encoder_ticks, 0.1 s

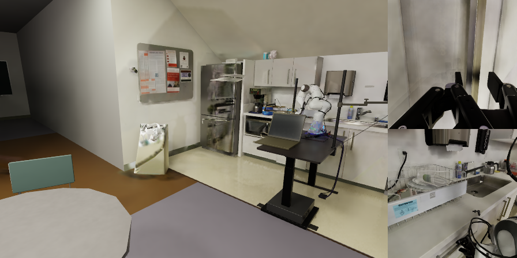R joints 41 42 19 -129 -116 118 70, 384 391 -117, 83 -2 -56, -56 0 -83, 39. Camera -3007 -694 587, 71 67 -23, 69 -73 0
2515,2525,2264,580,733,3391,2845,39

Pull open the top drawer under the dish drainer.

2512,2527,2262,585,719,3397,2855,38
